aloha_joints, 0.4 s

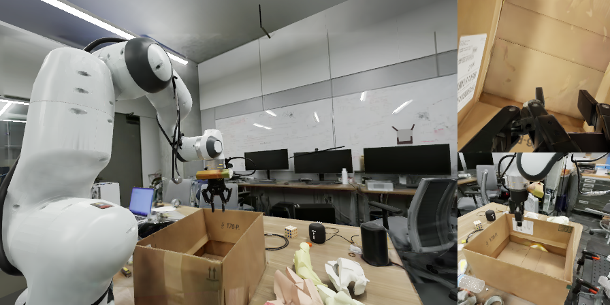R joints 13 7 1 -118 -3 126 -11, 556 135 313, 2 -3 -100, -49 87 -3, 40. Camera -91 -386 538, 82 57 3, 57 -82 -6
[0.221, 0.126, 0.018, -2.060, -0.044, 2.193, -0.187, 0.47]

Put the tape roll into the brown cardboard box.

[0.287, 0.138, 0.063, -2.050, -0.076, 2.202, -0.028, 0.48]
